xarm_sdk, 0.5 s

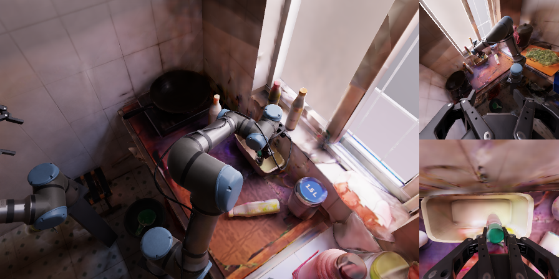R 603 -448 105, -1 0 -100, -50 -87 0, 39. L -9 91 634, 50 -54 -68, -85 -47 -25, 88. Camera -153 -593 1291, 49 28 -82, 49 -87 0
right.set_servo_cartesian([602.7, -447.5, 104.9, 179.8, 0.4, -30.0])
right.set_gripper_position(378)
left.set_servo_cartesian([-9.4, 90.7, 634.0, -159.8, -43.5, -75.4])
left.set_gripper_position(850)

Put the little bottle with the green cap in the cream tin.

right.set_servo_cartesian([602.3, -446.5, 100.5, 179.8, 0.4, -30.0])
right.set_gripper_position(508)
left.set_servo_cartesian([-9.4, 90.7, 633.8, -159.9, -43.5, -75.4])
